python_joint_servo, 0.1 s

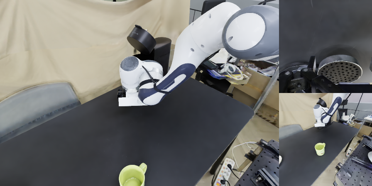R joints -15 54 20 -89 -65 149 85, 754 0 45, 34 -24 -91, 58 81 0, 84. Camera 175 404 663, 61 -48 -63, -62 -78 0
arm.servo_j([-0.265, 0.942, 0.346, -1.561, -1.135, 2.592, 1.479])
arm.gripper.move(0.084)

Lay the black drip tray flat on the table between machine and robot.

arm.servo_j([-0.237, 1.026, 0.313, -1.486, -1.140, 2.614, 1.486])
